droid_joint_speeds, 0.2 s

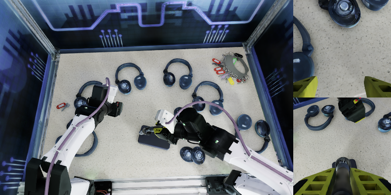R joints 48 72 54 -20 -17 -8, 219 2 207, 29 76 -58, 91 -41 -7, 16. L joints -15 88 58 -29 1 0, 365 202 100, 48 -15 -86, -28 -96 1, 58. Camera 38 42 917, 40 0 -92, -4 -100 -1

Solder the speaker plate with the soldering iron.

[0.03, 0.09, -0.11, 0.22, 0.03, 0.02, 1.00, 0.00, 0.00, 0.00, 0.00, 0.00, 0.00, 0.36]
